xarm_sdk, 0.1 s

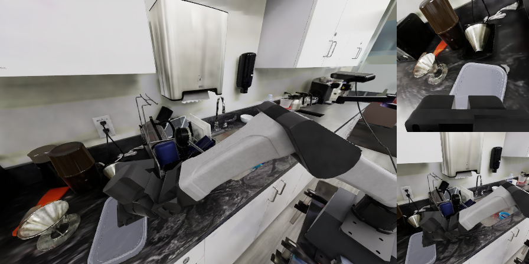R 382 543 235, 74 42 -53, 21 -88 -42, 0. Camera 84 463 620, 75 -47 -47, -53 -84 -1
arm.set_servo_cartesian([382.4, 543.1, 235.0, -141.7, -47.8, -16.9])
arm.set_gripper_position(0)

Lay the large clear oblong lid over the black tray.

arm.set_servo_cartesian([382.1, 544.5, 233.7, -141.5, -47.8, -16.9])
arm.set_gripper_position(10)
